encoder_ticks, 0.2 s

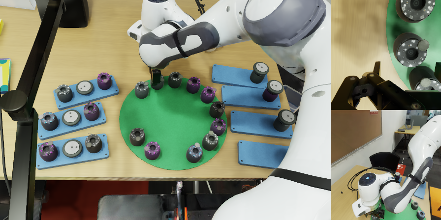R joints -20 72 37 -85 -59 138 -56, 655 147 58, 3 0 -100, -99 -13 -3, 81. Camera -12 202 877, 53 -10 -84, -5 -100 9
1825,2867,2473,1079,1381,3619,1413,81

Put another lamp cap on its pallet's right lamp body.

1834,2832,2509,1048,1396,3576,1408,82
